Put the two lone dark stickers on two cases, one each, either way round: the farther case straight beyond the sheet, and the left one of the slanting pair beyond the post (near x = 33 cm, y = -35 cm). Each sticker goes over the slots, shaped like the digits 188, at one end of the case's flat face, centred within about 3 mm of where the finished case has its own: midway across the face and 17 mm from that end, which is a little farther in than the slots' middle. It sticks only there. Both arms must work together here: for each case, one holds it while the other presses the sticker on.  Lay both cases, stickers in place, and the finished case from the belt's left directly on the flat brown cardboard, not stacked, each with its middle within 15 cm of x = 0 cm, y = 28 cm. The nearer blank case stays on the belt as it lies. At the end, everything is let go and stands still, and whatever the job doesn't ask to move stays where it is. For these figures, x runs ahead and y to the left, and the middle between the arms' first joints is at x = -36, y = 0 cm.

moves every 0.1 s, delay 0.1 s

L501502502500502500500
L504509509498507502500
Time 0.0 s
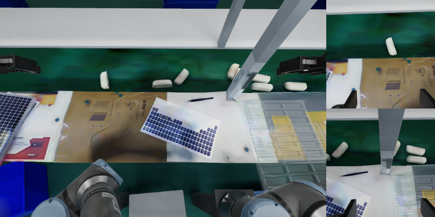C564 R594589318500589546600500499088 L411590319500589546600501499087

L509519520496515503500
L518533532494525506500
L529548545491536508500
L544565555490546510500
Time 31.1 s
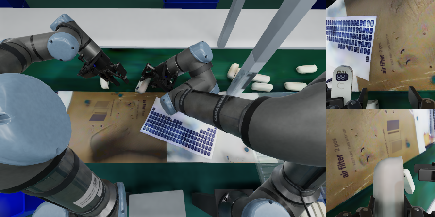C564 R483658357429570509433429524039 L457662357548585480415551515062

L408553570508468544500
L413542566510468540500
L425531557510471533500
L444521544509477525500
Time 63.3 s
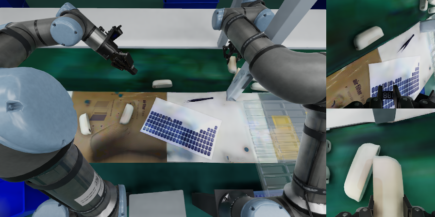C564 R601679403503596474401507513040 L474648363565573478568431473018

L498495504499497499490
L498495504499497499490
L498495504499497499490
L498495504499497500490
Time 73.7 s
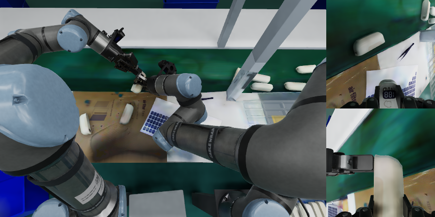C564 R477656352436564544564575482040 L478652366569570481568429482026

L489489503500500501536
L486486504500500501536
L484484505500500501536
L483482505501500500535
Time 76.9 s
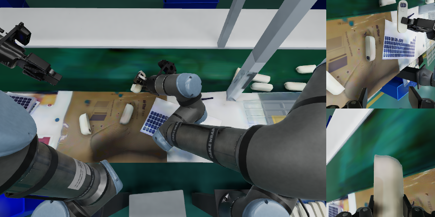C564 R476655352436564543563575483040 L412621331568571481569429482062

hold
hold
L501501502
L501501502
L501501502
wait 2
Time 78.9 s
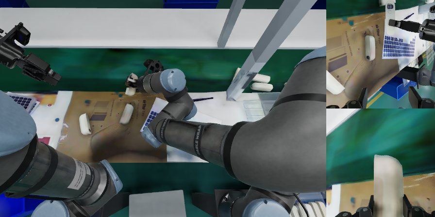C564 R466663353443573537578562498040 L412621331568571481569429482062

R438549486508458463490
R441547482507456463490
R445543479506455465490
R452538477504457468490
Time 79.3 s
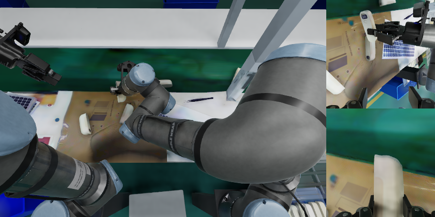C564 R452675350457586526589535530040 L412621331568571481569429482062

R460532477503461472490
R468525479502467477490
R477518484501475483490
R486511489501484489490
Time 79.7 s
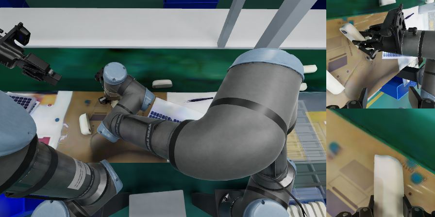C564 R441683344473595516578512561040 L412621331568571481569429482062

R492507494500490493490
R496503497500495496490
R498502498500497498490
hold
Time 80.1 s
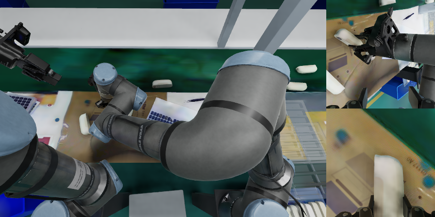C564 R439685343477596514574507567040 L412621331568571481569429482062

hold
R500504500
R500508500
R500511500
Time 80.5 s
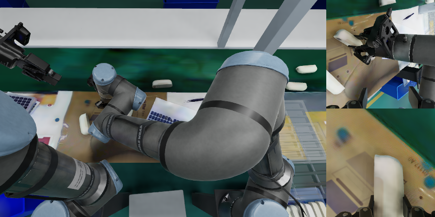C564 R439685342478596514573507568040 L412621331568571481569429482062

R500513500
R500511500500501500519
R500508500500501500519
R500505500500501500519
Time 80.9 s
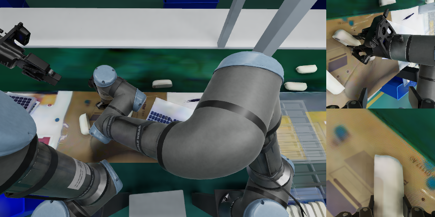C564 R438688342478596514573507568040 L412621331568571481569429482062

R501503500500501500519
R501502500500500500513
hold
hold
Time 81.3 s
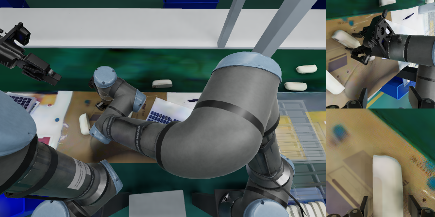C564 R438689342478596514573507568058 L412621331568571481569429482062

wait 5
R500493500
R499487500
R499481500
R499476501
R499474500
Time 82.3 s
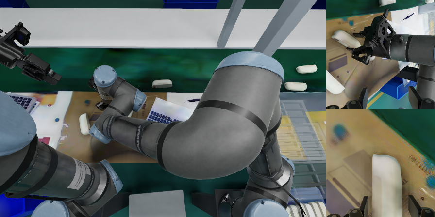C564 R439687342478597514573507568058 L412621331568571481569429482062

R499473500
R499479500
R499478500
R499478500
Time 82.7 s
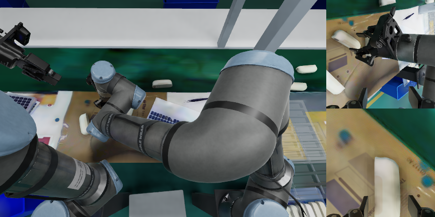C564 R439682342478597514573507568058 L412621331568571481569429482062

R499476500
R499474500
R499479500
R499485500
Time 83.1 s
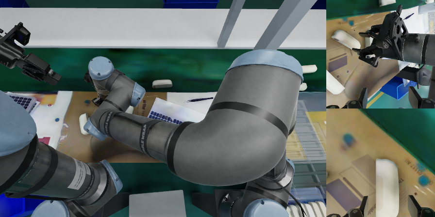C564 R439677342478597514573507568058 L412621331568571481569429482062

R499490501
R499494501
R499496501
hold
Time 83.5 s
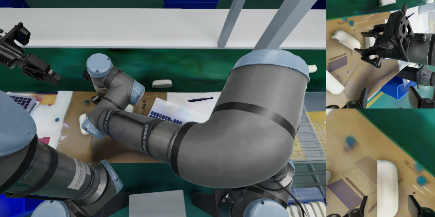C564 R439674342478597514573507568058 L412621331568571481569429482062

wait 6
R500502499
R500502499
R500502499
R500502499
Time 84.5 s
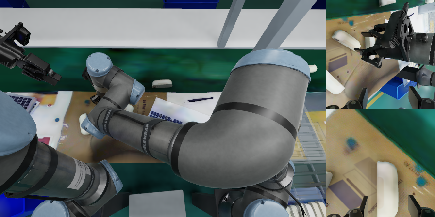C564 R438673343478596514573507568058 L412621331568571481569429482062

hold
hold
hold
hold
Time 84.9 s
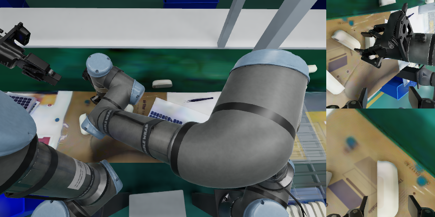C564 R439674342478596514573507568058 L412621331568571481569429482062

hold
hold
hold
hold
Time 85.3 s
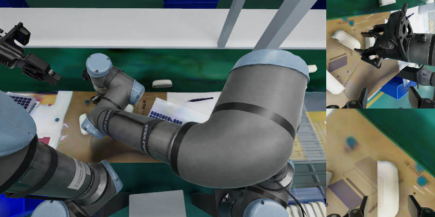C564 R438674342478596514573507568058 L412621331568571481569429482062

hold
hold
hold
hold
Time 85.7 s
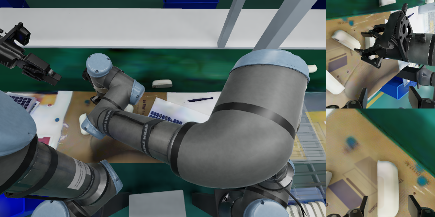C564 R438674342478596514573507568058 L412621331568571481569429482062

hold
hold
hold
hold
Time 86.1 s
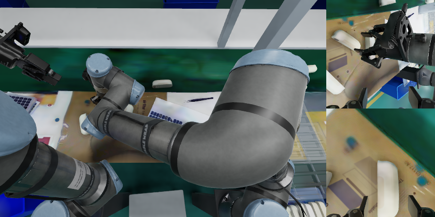C564 R438674342478596514573507568058 L412621331568571481569429482062

done
